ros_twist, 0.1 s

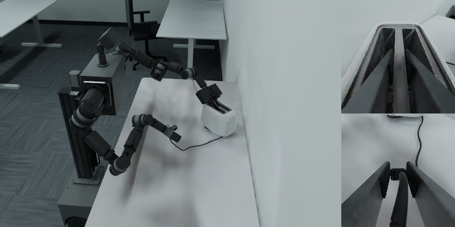R 433 -112 95, 46 49 -74, 73 -69 0, 24. L 684 121 167, 59 -59 -55, -71 -71 0, 14. Camera 543 -1561 1262, -8 82 -56, 99 10 0

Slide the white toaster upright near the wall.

right_twist: {linear: {x: 0.000, y: 0.000, z: 0.000}, angular: {x: 0.00, y: 0.00, z: 0.00}}
right_gripper: {position: 0.000}
left_twist: {linear: {x: -0.002, y: 0.006, z: 0.007}, angular: {x: 0.00, y: 0.00, z: 0.00}}
left_gripper: {position: 0.000}
